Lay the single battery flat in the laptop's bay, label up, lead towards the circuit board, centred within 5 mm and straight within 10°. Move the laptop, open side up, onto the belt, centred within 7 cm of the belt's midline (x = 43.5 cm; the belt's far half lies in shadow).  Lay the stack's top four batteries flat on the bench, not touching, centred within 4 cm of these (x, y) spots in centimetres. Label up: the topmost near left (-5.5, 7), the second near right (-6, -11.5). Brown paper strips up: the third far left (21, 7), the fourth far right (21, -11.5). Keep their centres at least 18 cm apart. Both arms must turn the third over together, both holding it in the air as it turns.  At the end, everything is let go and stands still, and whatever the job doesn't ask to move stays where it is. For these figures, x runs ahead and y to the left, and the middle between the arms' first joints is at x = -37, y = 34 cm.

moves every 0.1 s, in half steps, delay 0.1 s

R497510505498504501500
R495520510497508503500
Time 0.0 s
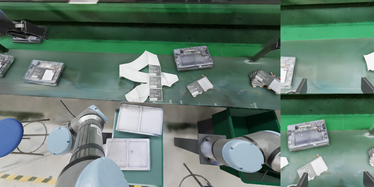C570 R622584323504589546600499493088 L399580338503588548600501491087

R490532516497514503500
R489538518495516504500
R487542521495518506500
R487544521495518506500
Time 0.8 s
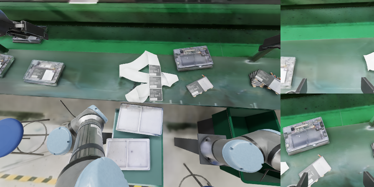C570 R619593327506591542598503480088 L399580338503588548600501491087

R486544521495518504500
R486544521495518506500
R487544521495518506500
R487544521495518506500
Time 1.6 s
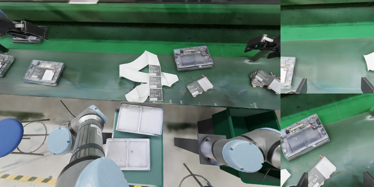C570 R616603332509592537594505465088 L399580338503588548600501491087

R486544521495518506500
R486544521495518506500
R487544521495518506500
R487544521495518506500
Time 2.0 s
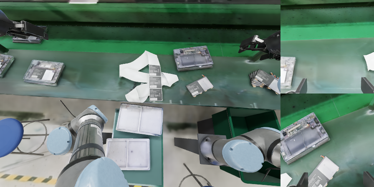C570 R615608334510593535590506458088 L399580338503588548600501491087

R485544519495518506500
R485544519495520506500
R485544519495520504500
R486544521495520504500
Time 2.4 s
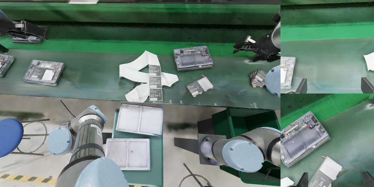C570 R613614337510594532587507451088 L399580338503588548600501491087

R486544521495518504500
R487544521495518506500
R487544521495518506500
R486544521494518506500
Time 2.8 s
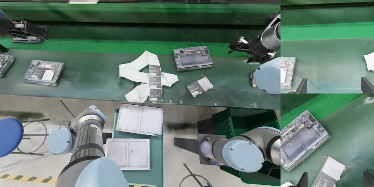C570 R612619339511595529582508444088 L399580338503588548600501491087

R487544521494518506500
R487544521494518506500
R487544521495518506500
R487544521495518506500
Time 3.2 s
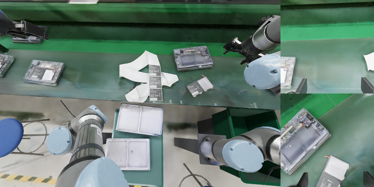C570 R610624342510596526578508438088 L399580338503588548600501491087

R487544521495518504500
R487544519495518504500
R487544519495520504500
R485544519495520506500
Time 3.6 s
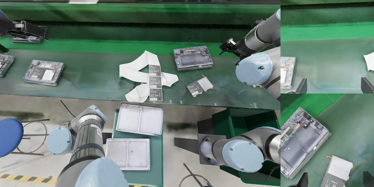C570 R609629344511597523573508432088 L399580338503588548600501491087

R486544521495518506500
R486544521495518506500
R486544521495518506500
R487544521495518506500
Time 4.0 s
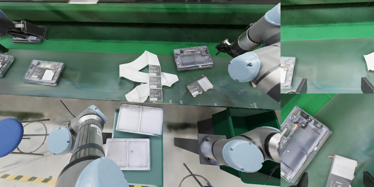C570 R607635347510597520567508426088 L399580338503588548600501491087

R487542521495518506500
R487542521495518506500
R487542521495520506500
R486542523495520506500
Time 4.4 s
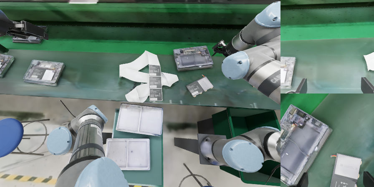C570 R605640349509598518561508421088 L399580338503588548600501491087

R486542523495520506500
R486542523495520506500
R486540523495518506500
R488540522495518506500
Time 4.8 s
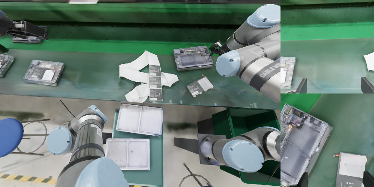C570 R604645351509599515554508416088 L399580338503588548600501491087

R488540522495518504500
R488542522495518504500
R486542523495518506500
R486542523495518506500
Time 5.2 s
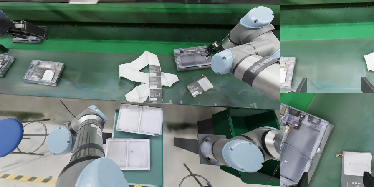C570 R602650354508599512548507412088 L399580338503588548600501491087

R486542523495520506500
R486542523495520506500
R486542523495520506500
R486542523495518506500
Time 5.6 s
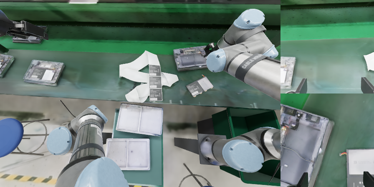C570 R601656356507599509541506409088 L399580338503588548600501491087

R486542523495518506500
R486542523495518506500
R486540523495518506500
R486540523495518506500
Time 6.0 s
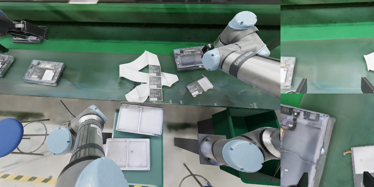C570 R599661359505600507534505406088 L399580338503588548600501491087

R488540522495518506500
R487540525495518504500
R488538529495518504500
R487536533497516503500
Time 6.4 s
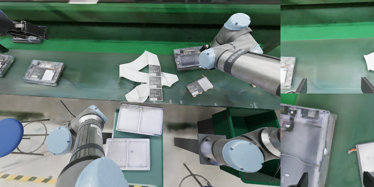C570 R597666361503600504526503404088 L399580338503588548600501491087

R488534535497516503500
R488534535497514505500
R488532535497514505500
R488532535497514505500
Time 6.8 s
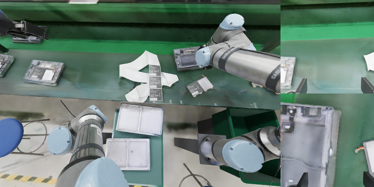C570 R596670365502600502520502402088 L399580338503588548600501491087

R487530533497514503500
R488526537497512503500
R490520541499510502500
R491516545499508502500
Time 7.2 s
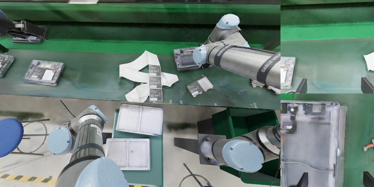C570 R594674369501600501515501401088 L399580338503588548600501491087

R491514547499506502500
R492514549
R493510540
R496508541
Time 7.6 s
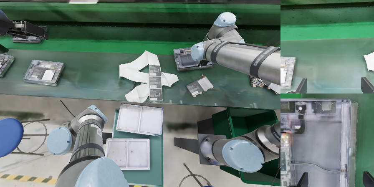C570 R593675375500600501513501401088 L399580338503588548600501491087

R496504541
R495504545
R494502548
R494502550
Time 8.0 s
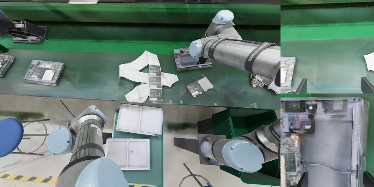C570 R593676380500600500512500401088 L399580338503588548600501491087

R496502541
R496502541
R496502541
R495500544
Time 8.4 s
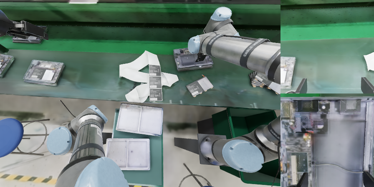C570 R592676385500600500512500401088 L399580338503588548600501491087

R495500544
R496500541
R497500539
R497502532
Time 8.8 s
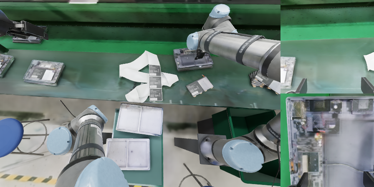C570 R591676390500600500512500401088 L399580338503588548600501491087

R497502530
R498502528
R497500526
R499500523
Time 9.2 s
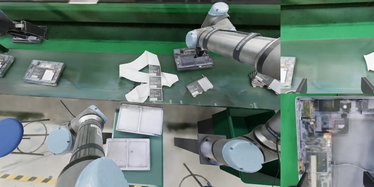C570 R591676393500600500512500401088 L399580338503588548600501491087

R498500521
R498500520
R500500519
R499500517
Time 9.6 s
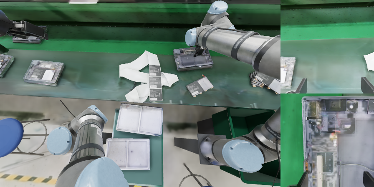C570 R591676395500600500512500401088 L399580338503588548600501491087

R498500515
R500500513
R500500513
R499502511
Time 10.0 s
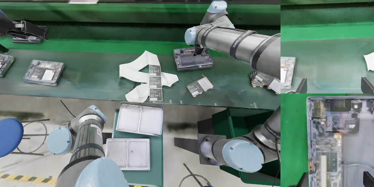C570 R590676397500600500512500401088 L399580338503588548600501491087

R499502511
R499502511
R499500511
R501500510
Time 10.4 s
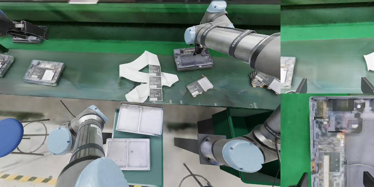C570 R590677398500600500512500401088 L399580338503588548600501491087

R501500510
R501500510
R501500510
R499500509
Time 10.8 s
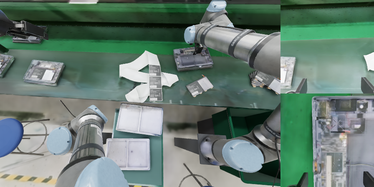C570 R590676399500600500512500401088 L399580338503588548600501491087

R499500509
R500500506
R500500506
hold
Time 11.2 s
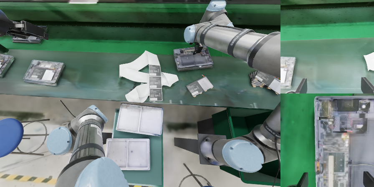C570 R590676400500600500512500401088 L399580338503588548600501491087

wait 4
R500512500
R498534501
R498544501
R498540501
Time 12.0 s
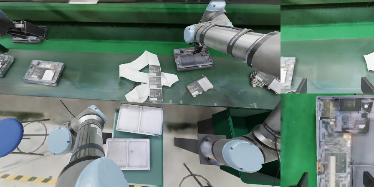C570 R590678401500600500512500401088 L399580338503588548600501491087

R499530498
R499518498
R499510498
R499506498
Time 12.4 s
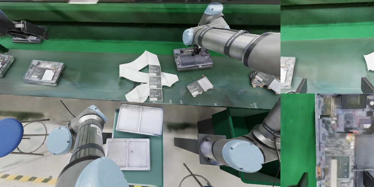C570 R590682401500600500512500401088 L399580338503588548600501491087

R499504498
hold
hold
hold
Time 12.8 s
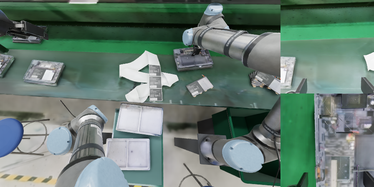C570 R590682401500600500512500401088 L399580338503588548600501491087

hold
R498502499
R498502501
R498504501
R500504500
R500506500
R500506500
R500506500
R500506500
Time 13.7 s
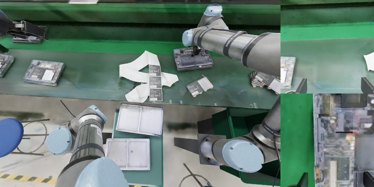C570 R590683400500600500512500401088 L399580338503588548600501491087

R500506500
R500500500
hold
R500498500
R502496499
R501494498
R501492498
R501490498
R502490499
R500492500
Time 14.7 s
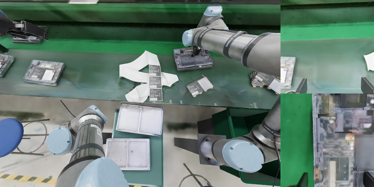C570 R590683400500600500512500401088 L399580338503588548600501491087

R500494500
R501494502
R501492502
R499488502
R499486504
R499486504
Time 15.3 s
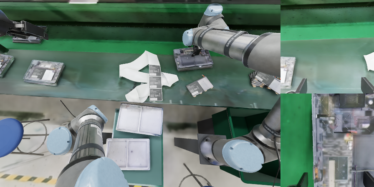C570 R590682400500600500512500401088 L399580338503588548600501491087

R499490504
R499494502
R499496502
R499496502
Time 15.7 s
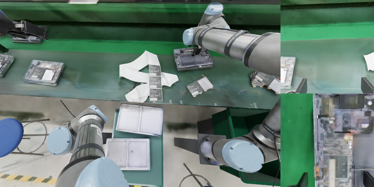C570 R590681400500600500512500401088 L399580338503588548600501491087

hold
hold
hold
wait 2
R500502500500500500460
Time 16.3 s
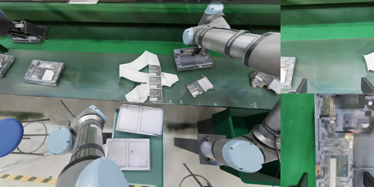C570 R590681401500600500512500401088 L399580338503588548600501491087

R500502500500500500460
R500502500500500500460
hold
R500502500500500500460
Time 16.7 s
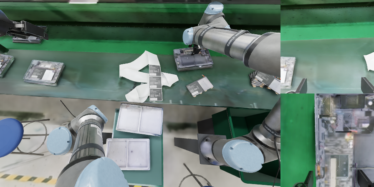C570 R590681401500600501512501401059 L399580338503588548600501491087

R501502498498500501460
R501502498498500501460
R501502498498500501460
R501502498500500500460
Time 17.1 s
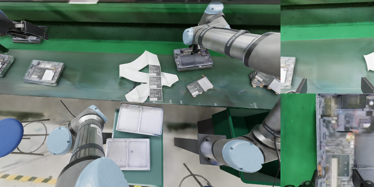C570 R590680401500600500512500401058 L399580338503588548600501491087

hold
hold
hold
hold
R502490499
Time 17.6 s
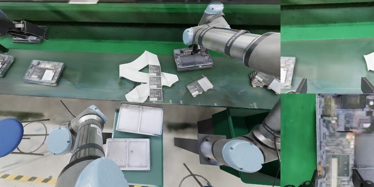C570 R590680401499600501512501401058 L399580338503588548600501491087

R502480499
R502480499
R502480499
R501482504
R501488504
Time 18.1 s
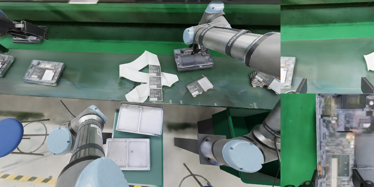C570 R590679400500600500512500401058 L399580338503588548600501491087

R499490504
R499492504
R499494502
R501496502
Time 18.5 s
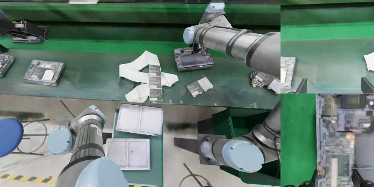C570 R590678400500600500512500401058 L399580338503588548600501491087

hold
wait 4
R502500508
R509500529498504501490
R523498562498506501490
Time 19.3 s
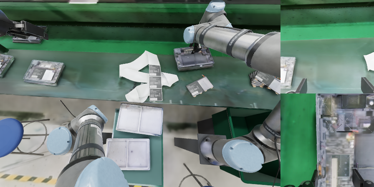C570 R590678401500600501512501401058 L399580338503588548600501491087

R540498596498510499490
R558498629498514499490
R575500649498518501490
R591502658500520500490
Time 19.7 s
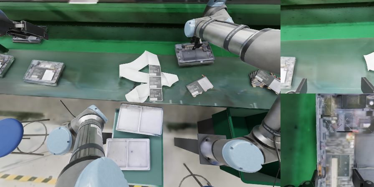C570 R595677414500600500508500400058 L399580338503588548600501491087

R603504657500522500490
R609508644500520500490
R608510626500520500490
R596510600498516501490
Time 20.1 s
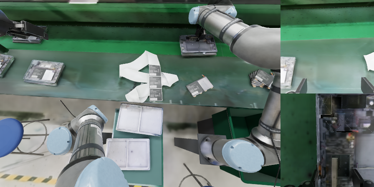C570 R607677432500600501499501400058 L399580338503588548600501491087

R577510573498512501490
R551508545498508501490
R530508524
R516506512
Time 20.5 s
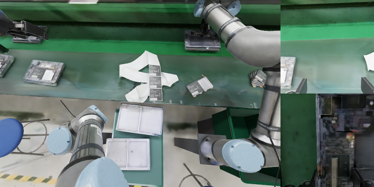C570 R615678441500600500494500400058 L399580338503588548600501491087

R507506504
R502504501
R502504499
hold
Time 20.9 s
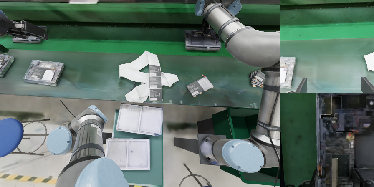C570 R616678442500600500494500400058 L399580338503588548600501491087

hold
hold
R500510500498500499490
R500530500494500500490
R500538500492500500490
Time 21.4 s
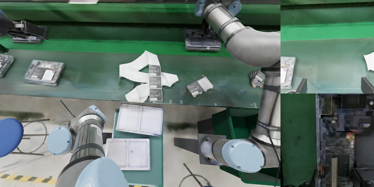C570 R616679441499600499494499400058 L399580338503588548600501491087

R500534500494500500490
R500524500
R500512500
R498506501
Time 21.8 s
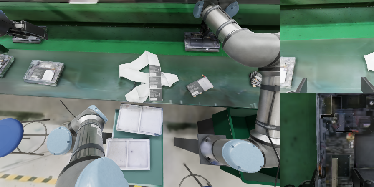C570 R616683441499600497494497400058 L399580338503588548600501491087

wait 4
R500500500
R500502500
hold
R500504500
R500506500
R499508498
R499508498
R499510498
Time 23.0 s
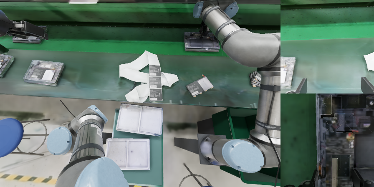C570 R616684442500600497494497400058 L399580338503588548600501491087

R499510498
R500500500
hold
R499498498
R501498496
R501498496
R499498496500500500516
R499498498500500500516
R499498498500500500516
